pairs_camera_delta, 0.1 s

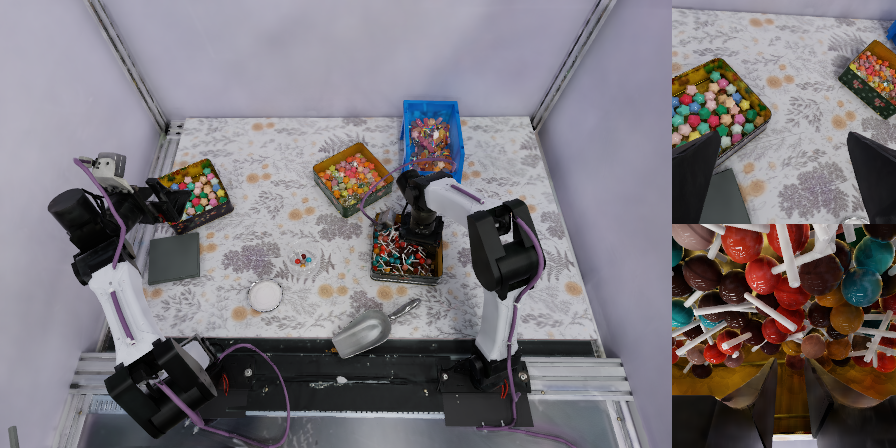R 248 57 1047, 7 51 85, 26 -84 48, 21. L -356 -70 843, 31 -70 64, 93 8 -36, 98. Camera 960, -2 -50 -87

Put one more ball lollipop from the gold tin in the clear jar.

R: position x=+0 y=+2 z=+5 rotation rx=-0.2 ry=+0.4 rz=-0.3 grip=-1 | L: position x=+0 y=+0 z=+0 rotation rx=+0.1 ry=-0.1 rz=+0.1
